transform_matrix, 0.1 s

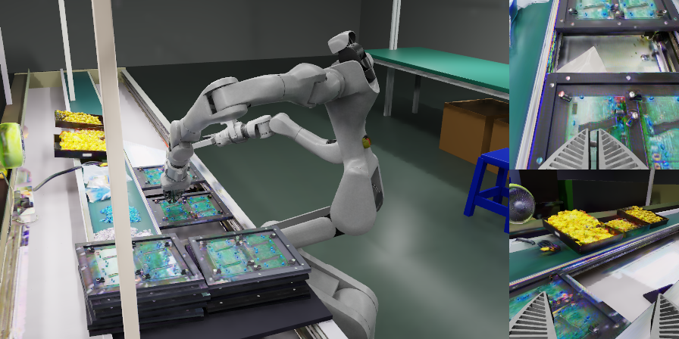R 512 -250 108, 94 -4 -33, -4 -100 2, 118. L 405 177 25, 39 -44 -81, -76 -65 -2, 7. Base. Camera -536 1758 806, 34 -87 -34, -93 -36 0
right matrix: 0.330 -0.038 0.943 0.512 0.005 -0.999 -0.042 -0.250 0.944 0.019 -0.329 0.108; gripper: 0.118
left matrix: 0.517 -0.761 0.392 0.405 -0.623 -0.649 -0.438 0.177 0.587 -0.018 -0.809 0.025; gripper: 0.007
base: 0.000 0.000 0.000

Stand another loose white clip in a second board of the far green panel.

right matrix: 0.329 -0.037 0.943 0.512 0.006 -0.999 -0.041 -0.250 0.944 0.020 -0.329 0.108
left matrix: 0.462 -0.762 0.454 0.409 -0.561 -0.647 -0.517 0.170 0.687 -0.016 -0.726 0.027; gripper: 0.000
base: 0.000 0.000 0.001
